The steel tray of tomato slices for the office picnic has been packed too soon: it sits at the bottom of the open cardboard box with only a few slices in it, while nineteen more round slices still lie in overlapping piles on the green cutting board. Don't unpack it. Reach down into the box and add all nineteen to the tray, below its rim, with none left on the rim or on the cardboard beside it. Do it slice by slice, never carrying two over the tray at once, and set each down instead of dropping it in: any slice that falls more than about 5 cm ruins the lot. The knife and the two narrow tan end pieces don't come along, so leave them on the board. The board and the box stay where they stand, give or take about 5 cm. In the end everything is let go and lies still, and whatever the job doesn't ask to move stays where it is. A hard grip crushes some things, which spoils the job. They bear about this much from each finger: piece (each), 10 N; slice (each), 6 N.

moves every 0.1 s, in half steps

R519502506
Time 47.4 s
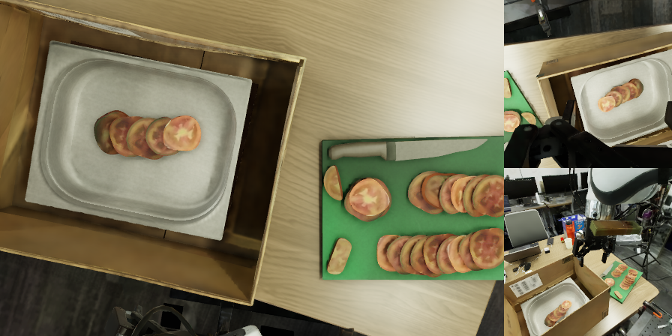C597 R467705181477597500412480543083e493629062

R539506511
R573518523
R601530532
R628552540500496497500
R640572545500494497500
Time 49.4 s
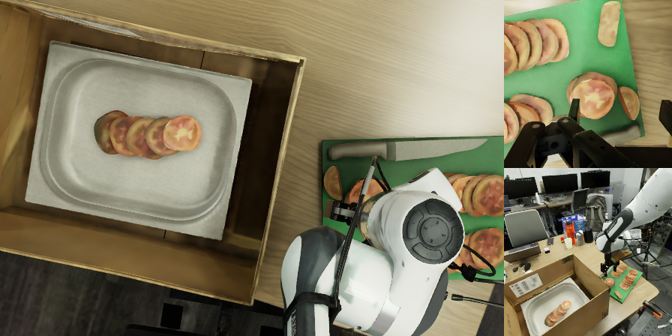C597 R531781199488598485403492522074e511638124

R535606521501494499500
R526578518
R519558517
R515532516
R511512515
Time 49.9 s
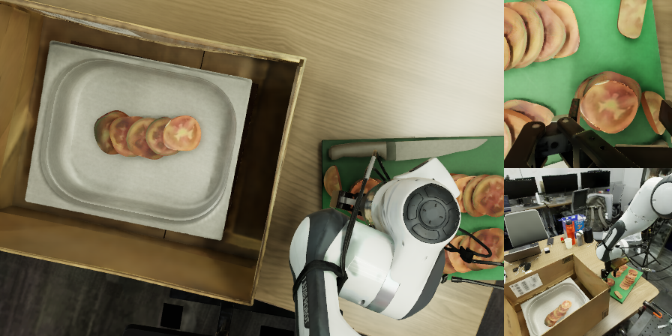C597 R534798200489598484403492521074e515646135

R509500514
R509496511
R508496510
R507496507
R506498505
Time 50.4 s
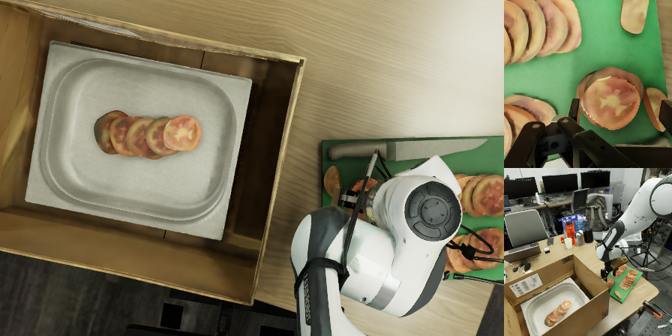C597 R535798201489598485402492520074e515647136

R504498504
hold
hold
hold
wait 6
R500506500503502494500
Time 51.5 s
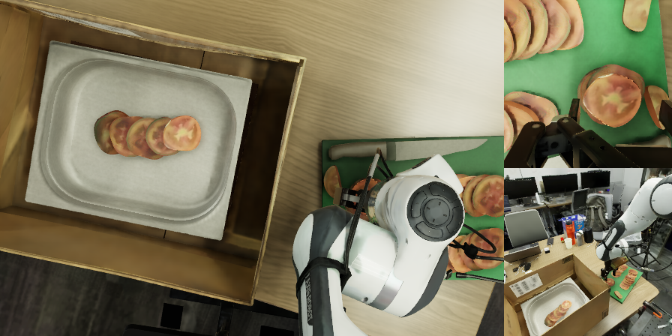C597 R535797202489598486402492519074e515647136

R499512501504504490500
R499518499506504484500
R495524493505504480500
R497524492503504479500
R499522489502504483500
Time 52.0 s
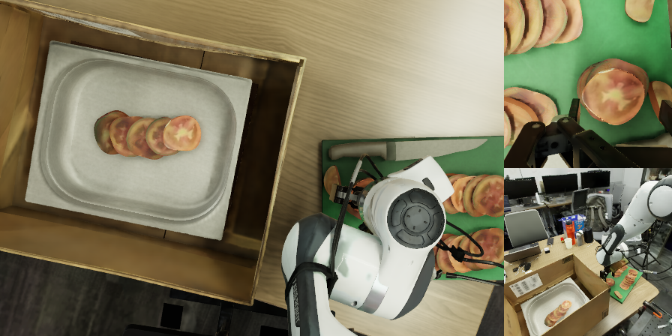C597 R535800203495599490402497520074e514647137

R502520489501504487500
R507518490498502490500
R509520490498502490500
R508520491498502493500
R507518493498502493500
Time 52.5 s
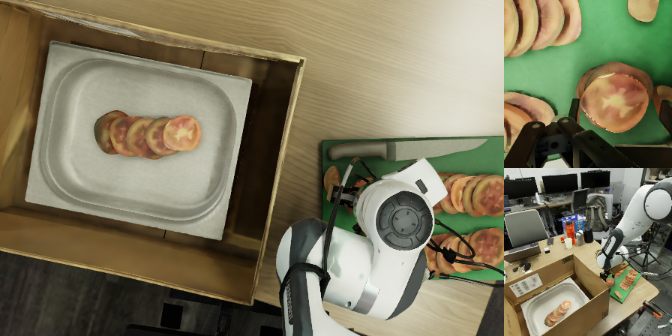C597 R535804203498600491402500521074e513649139

R507518493498502493500
R507518495498502493500
R507514495498502493500
R507510495498502493500
R507506498498502493500
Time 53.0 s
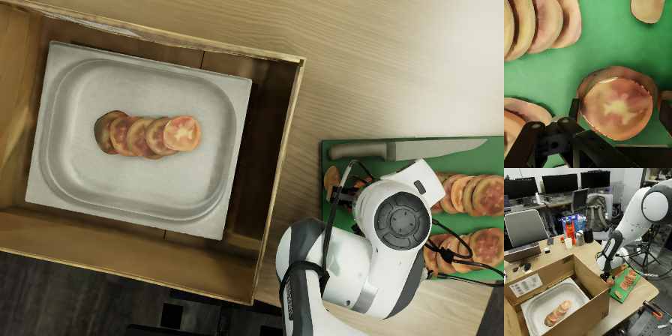C597 R535806202498600491402500521074e513650140

R507504498498502493500
R507502498498502493500
R507502498498502493500
R504502498
hold
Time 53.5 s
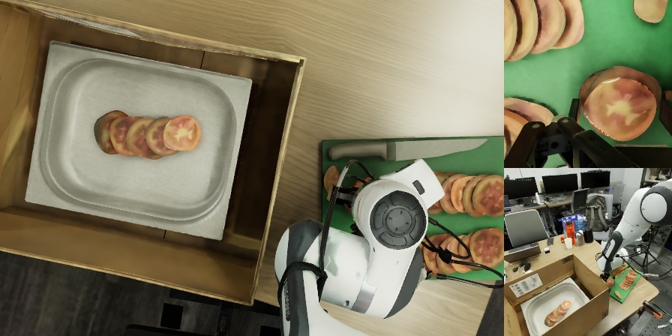C597 R535807202500600491402502522074e513650141

hold
hold
hold
hold
hold
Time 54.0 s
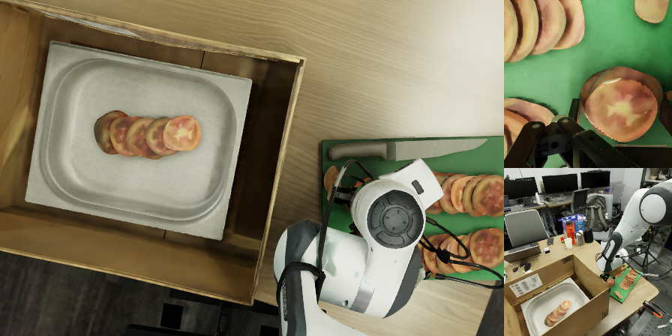C597 R536807202501600490403503522074e512651141

hold
hold
R500498500499500501493
R499498499499500501493
R499498499499500501494
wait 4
R500496500
R500480500
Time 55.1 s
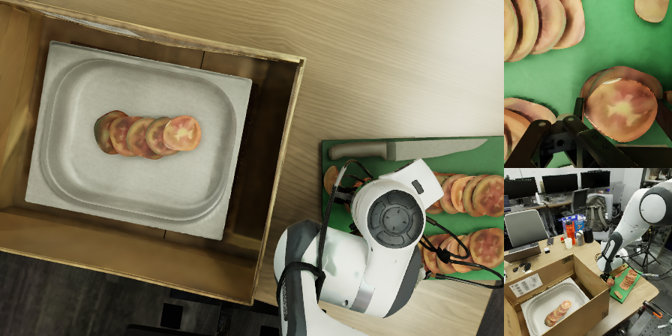C597 R536807202501600490403503522068e512650141

R499466499
R497452497
R496442496
R495450493
R495462490
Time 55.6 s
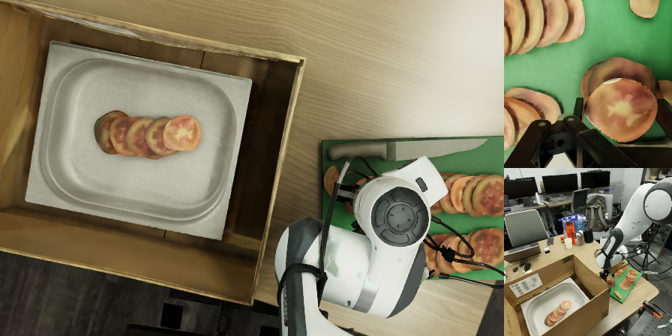C597 R536801204501600490403503522068e512648138

R495476488
R495486485
R496490486
R497492489
R498494493
